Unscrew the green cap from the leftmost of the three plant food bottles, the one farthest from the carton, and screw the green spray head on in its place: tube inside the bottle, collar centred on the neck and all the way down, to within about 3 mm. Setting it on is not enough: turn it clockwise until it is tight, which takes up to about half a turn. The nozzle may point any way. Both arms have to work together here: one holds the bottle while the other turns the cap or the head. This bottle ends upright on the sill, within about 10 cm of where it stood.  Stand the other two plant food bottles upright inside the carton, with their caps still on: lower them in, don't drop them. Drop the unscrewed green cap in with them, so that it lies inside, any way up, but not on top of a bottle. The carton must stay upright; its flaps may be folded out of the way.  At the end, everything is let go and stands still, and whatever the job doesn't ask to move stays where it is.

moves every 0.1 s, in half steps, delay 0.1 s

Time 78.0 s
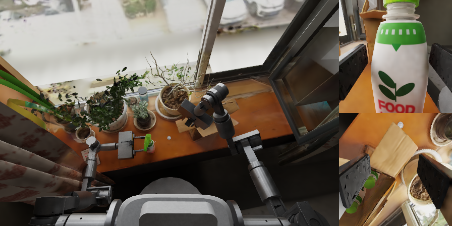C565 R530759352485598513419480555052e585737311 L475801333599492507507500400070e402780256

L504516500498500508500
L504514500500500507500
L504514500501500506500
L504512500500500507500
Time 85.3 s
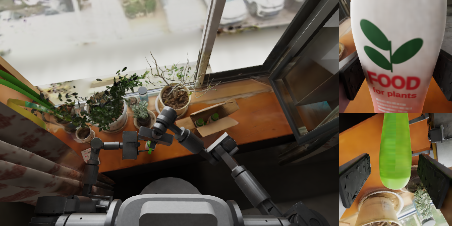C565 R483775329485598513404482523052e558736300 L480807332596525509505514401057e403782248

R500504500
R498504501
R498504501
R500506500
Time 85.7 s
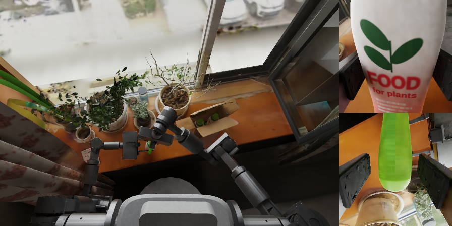C565 R483775329485598513404482523052e558737300 L480807332596525509505514401057e403782248

R500506500
R498504501
R498504501
R500504500
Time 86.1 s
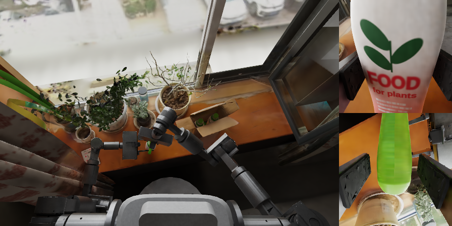C565 R482776329484598513404482523052e558737300 L480807332596525509505514401057e403782248

R500504500
R498504501500502500500
hold
hold
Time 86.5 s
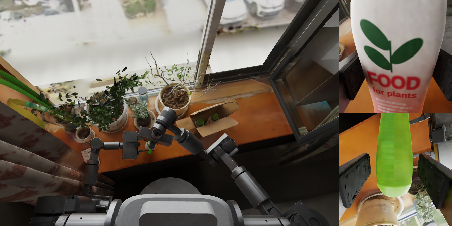C565 R482777329484598513404482523052e558738299 L480807332596525509505514401057e403782248

hold
hold
R500500500500500500460
R501500502500500500460
R500500500500500500467
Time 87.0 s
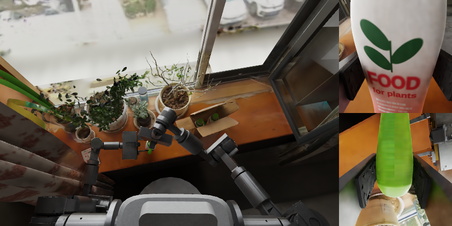C565 R482777330485598513404482523029e558738299 L480807332596525509505514401057e403782248

R500500500500500500472
R500500500500500500472
R500500500500500500472
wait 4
R500502500
R500504500
R498504501
R498506501
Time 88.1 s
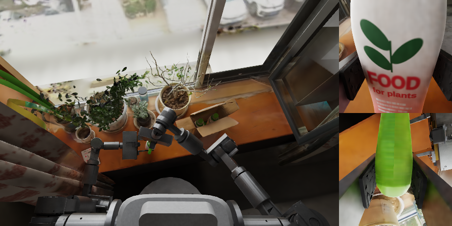C565 R482777330484598513404482523029e558738299 L480807332596526509505514401057e403782248

R500506500
R500506500
R500506500
R498506501
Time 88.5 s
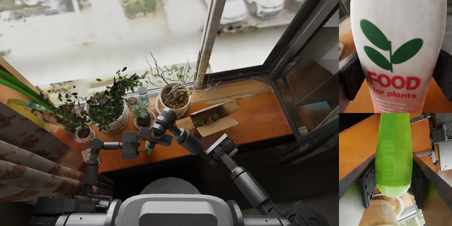C565 R482778330484598513405482523029e558738299 L480808332596526509505514401057e403782248

R498506501
R500504500497520502490
R500502500494538506490 L503496501
R500502500491554508490 L503496501
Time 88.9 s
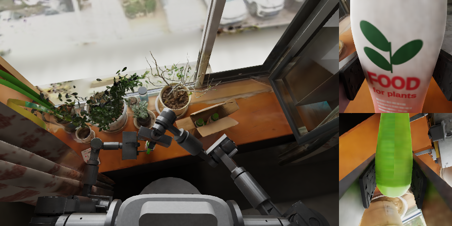C565 R481779330484598513409480537029e558739298 L479808332596527509505513401057e403782248

R502502499489568509490 L503496501
R502502499489570509490 L503496501
R500502500489570509490 L502496499
R500502500490570511490 L502496499
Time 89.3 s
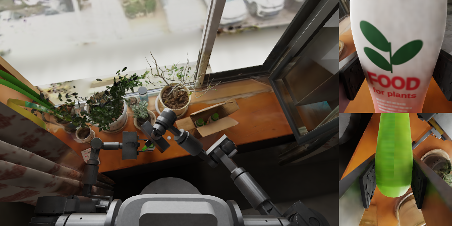C565 R482779329484598513437480575028e558739298 L480808332596527509505514401057e403782248

R500502500490570511490 L503496501
R500502500487570510490 L501496502
R500502500487568510490 L502496499
R500502500489568509490
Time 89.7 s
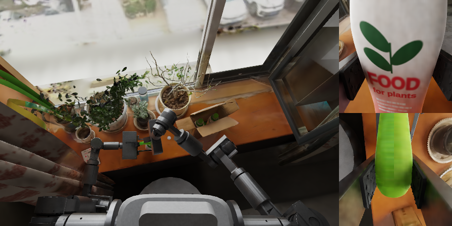C565 R482779330484598513495486599028e558739298 L480807332596526509506513401057e403782248

R500502500489568509490
R500500500489570509490
R500500500489570509490
R500502500490568511490
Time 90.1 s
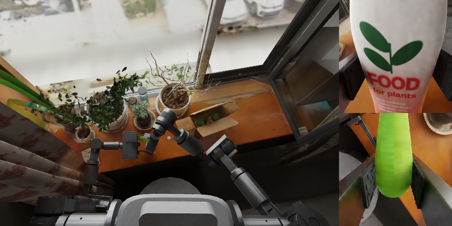C565 R482779329484598513548496588028e558739298 L480807332596526509506513401057e403782248

R498502501490570511490
R501502502489570509490
R501500502489568509490
R500500500489572509490
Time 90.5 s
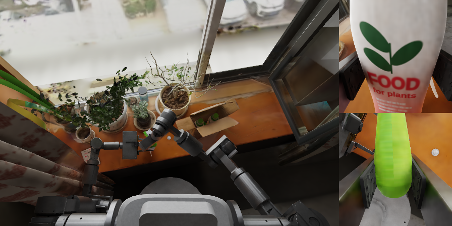C565 R481779329484598513585507552028e558739298 L480807332596526509506512401057e403782248

R500502500489574509490
R501500502490572511490
R499500503488574512490
R500500500500500500490
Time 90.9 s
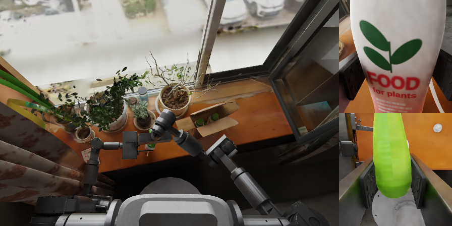C565 R482780329485598513599515505029e558739298 L480807332596526509505512401057e403782248

R500500500500500500471
R500498500497514502472
R502498499498512501472
R500498500500508500490
